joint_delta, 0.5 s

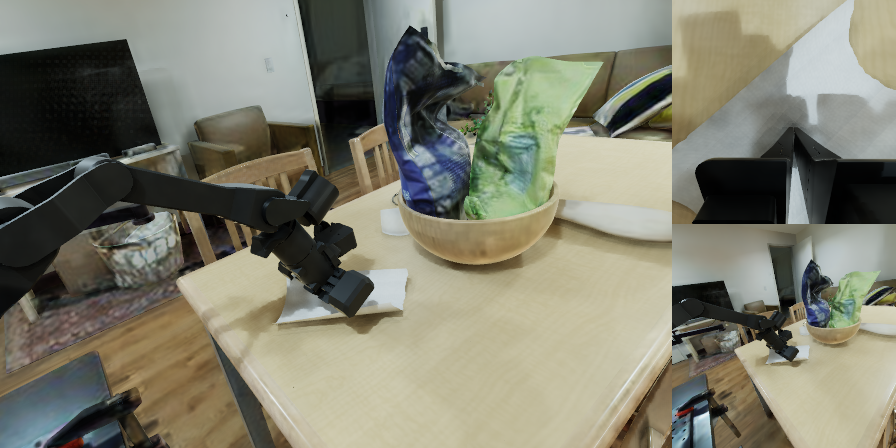R joints 9 136 105 -32 4 8, 554 72 16, 45 0 -89, 0 -100 0, 0. Camera 253 -375 409, 52 74 -42, 76 -63 -16

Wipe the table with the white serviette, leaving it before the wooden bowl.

R468493480507488470500
